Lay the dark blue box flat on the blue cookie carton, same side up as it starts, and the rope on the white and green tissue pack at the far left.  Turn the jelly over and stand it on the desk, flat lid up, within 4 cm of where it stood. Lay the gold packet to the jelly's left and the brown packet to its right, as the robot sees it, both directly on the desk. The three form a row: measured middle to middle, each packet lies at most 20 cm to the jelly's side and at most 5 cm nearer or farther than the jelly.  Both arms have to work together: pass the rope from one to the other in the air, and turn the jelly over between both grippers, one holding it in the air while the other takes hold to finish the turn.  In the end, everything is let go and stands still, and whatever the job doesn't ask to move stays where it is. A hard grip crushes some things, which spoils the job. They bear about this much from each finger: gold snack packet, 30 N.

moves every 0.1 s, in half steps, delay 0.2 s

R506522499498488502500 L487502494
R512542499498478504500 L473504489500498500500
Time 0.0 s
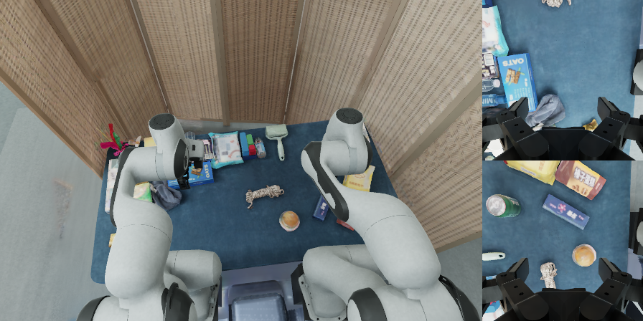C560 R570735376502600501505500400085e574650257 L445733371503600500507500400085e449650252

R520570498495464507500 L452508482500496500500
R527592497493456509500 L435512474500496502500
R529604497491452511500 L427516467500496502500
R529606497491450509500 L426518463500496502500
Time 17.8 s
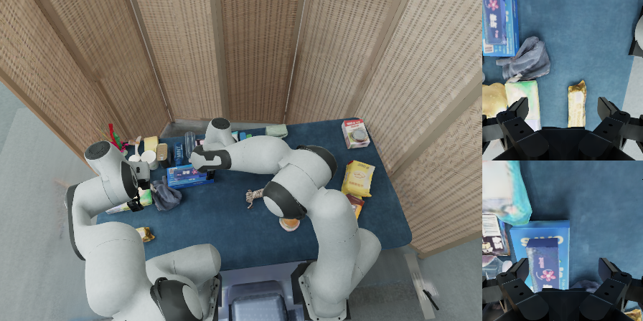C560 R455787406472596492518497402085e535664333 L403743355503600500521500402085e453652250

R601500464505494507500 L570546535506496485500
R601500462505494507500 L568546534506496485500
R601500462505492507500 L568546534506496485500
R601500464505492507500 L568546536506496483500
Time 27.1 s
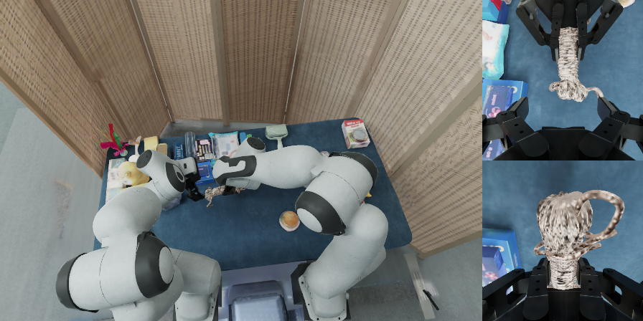C560 R472783380459590487529500404028e551650320 L452768376541591511527500404085e437644274

R461502503
R461502503
R467504504
R471506505
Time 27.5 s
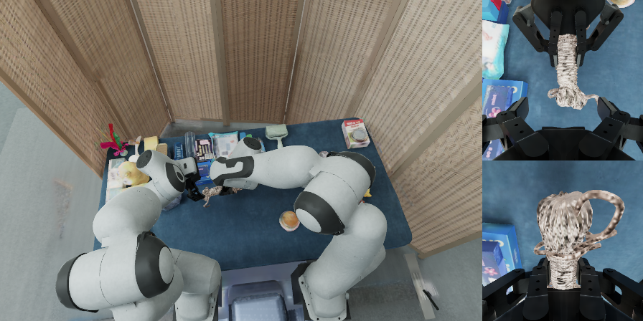C560 R469782380459590487529500404028e550650320 L452768376541591511527500404085e437644274

R477506505
R479506506
R479506506
R479506506
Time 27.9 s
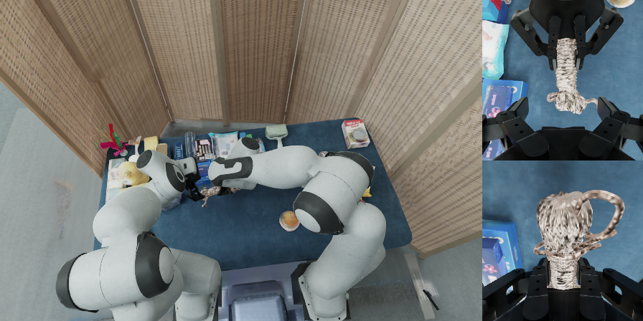C560 R468782380459590487529500404028e550651320 L452768376541591511527500404085e437644274

R481506504
R488504503
R496502503
hold
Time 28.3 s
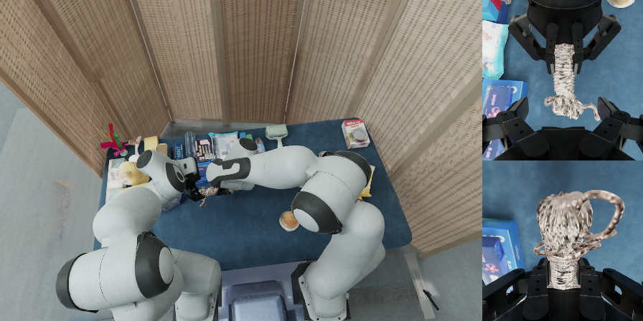C560 R466783380459590489527500404028e549651321 L452768376541591511527500404085e437644274

R506498503
R506498503
R504498500
R504498498
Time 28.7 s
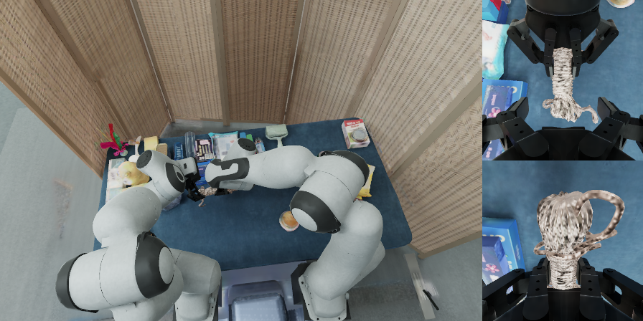C560 R465783381459590489526500404028e548652321 L452768376541591511527500404085e437644274

R502498496
R502498496
R502498496
R502498496
R502498496 L512516503
R502498496 L521530507
R502498496 L531544512500498500500
R502498498 L532556516
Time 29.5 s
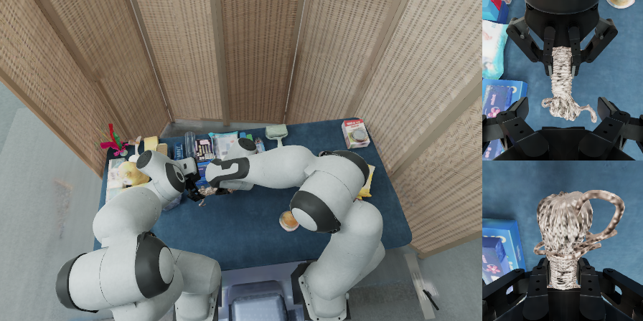C560 R465783381459590489526500403028e548652321 L453769376541590511528499404085e437644274

R502498498 L524558515
R502498498 L512562516497504508500
R502498498 L502558516497506508500
R502498498 L496554516499506508500
